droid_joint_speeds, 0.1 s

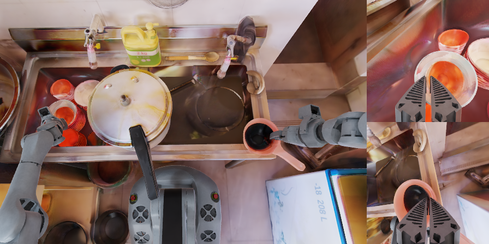R joints 66 -54 -159 -67 140 -67 0, 531 -419 353, 18 21 -96, -17 -95 -24, 5. L joints 12 47 64 -46 -92 39 39, 671 606 153, 40 47 -79, 52 -82 -23, 12. Camera 325 -49 1186, 31 0 -95, -1 -100 0

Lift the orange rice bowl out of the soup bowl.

[0.01, -0.01, -0.01, -0.01, 0.03, 0.02, -0.03, 1.00, -0.01, 0.02, -0.01, -0.03, -0.01, 0.03, 0.01, 1.00]
